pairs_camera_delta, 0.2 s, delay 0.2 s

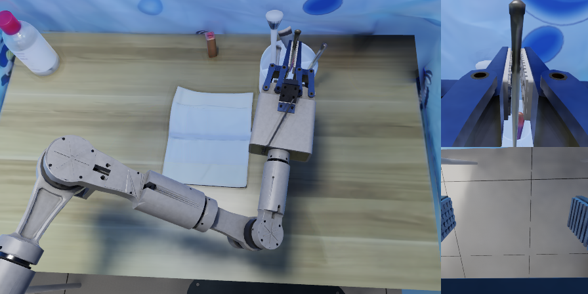R 547 80 618, 3 34 94, 9 -94 33, 81. L 131 -170 634, 19 -92 35, 98 16 -11, 6. Camera 768, -5 -33 -94

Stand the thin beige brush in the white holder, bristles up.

R: position x=+0 y=+0 z=+0 | L: position x=+2 y=+6 z=+21 rotation rx=-1.7 ry=-0.1 rz=+0.3 grip=-6
